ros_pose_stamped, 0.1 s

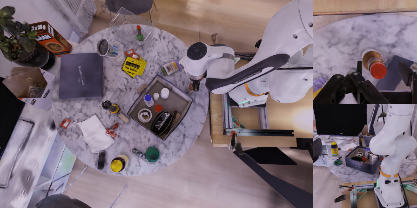R 269 -26 172, -25 2 -97, 5 100 0, 61. Camera 487 251 996, 0 -18 -98, -100 -4 0
pose: {position: {x: 0.2687, y: -0.0258, z: 0.1717}, orientation: {x: -0.026, y: -0.992, z: -0.005, w: 0.127}}
gripper: {position: 0.0613}

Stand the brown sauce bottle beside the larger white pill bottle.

pose: {position: {x: 0.2706, y: -0.0287, z: 0.1586}, orientation: {x: -0.024, y: -0.991, z: -0.003, w: 0.130}}
gripper: {position: 0.0621}
